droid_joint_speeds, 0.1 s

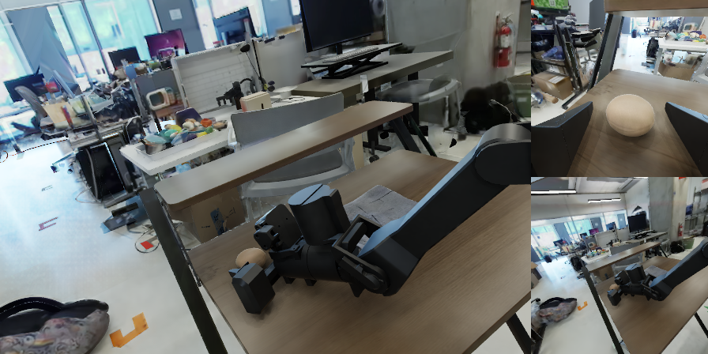R joints 23 177 124 38 0 0, 652 282 23, 88 38 -27, 40 -92 0, 84. Camera 193 428 372, 84 -37 -40, -48 -85 -21

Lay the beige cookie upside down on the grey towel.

[0.00, 0.00, 0.00, 0.00, 0.00, 0.00, 0.03]
